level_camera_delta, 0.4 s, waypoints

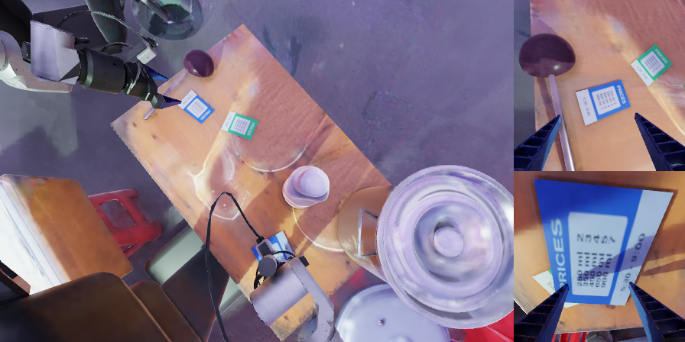R 90 737 -219, 7 99 -12, 82 1 57, 81. L -258 652 338, 60 77 21, 52 -17 -84, 97. Camera 761, 1 99 13, 100 -1 0

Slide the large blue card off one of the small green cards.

R528481434499514498499 L500500500500500500501
